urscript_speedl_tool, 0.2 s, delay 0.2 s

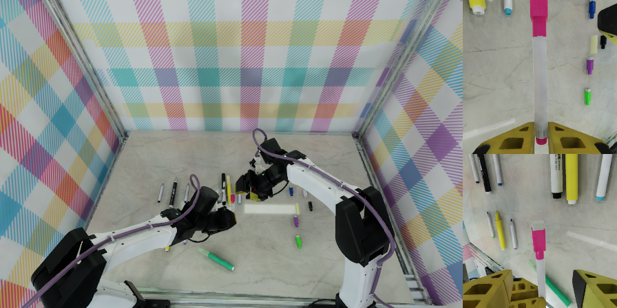R 28 733 421, -65 76 -1, 76 65 -4, 43. L -14 765 338, 61 72 31, 76 -65 0, 9. Camera 868, -1 77 63, 100 2 0

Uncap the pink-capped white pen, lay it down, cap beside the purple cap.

speedl(in_tool([0.000, 0.000, 0.000, 0.00, 0.00, 0.00]), a=5) # right
rq_move(136) # right
speedl(in_tool([0.001, -0.002, -0.001, 0.00, 0.00, 0.00]), a=5) # left
rq_move(255) # left
